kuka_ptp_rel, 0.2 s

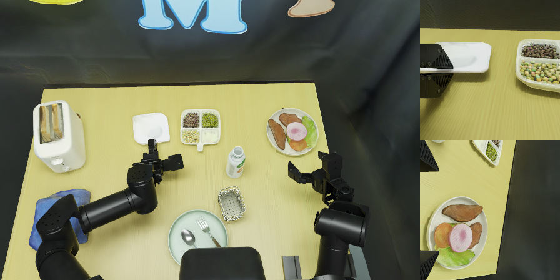R joints 4 -14 -20 -139 11 73 49, 484 -329 144, 78 24 -57, 29 -96 -1, 108. L joints -59 44 -86 -103 2 66 0, 612 215 23, 82 11 -56, -55 -8 -83, 6. Camera 47 22 1205, 43 -3 -90, -4 -100 1

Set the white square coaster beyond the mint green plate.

L: PTP_REL {A1 -0.02, A2 -0.11, A3 0.07, A4 -0.03, A5 -0.10, A6 0.05, A7 0.27}
L: GRIP(0.0)
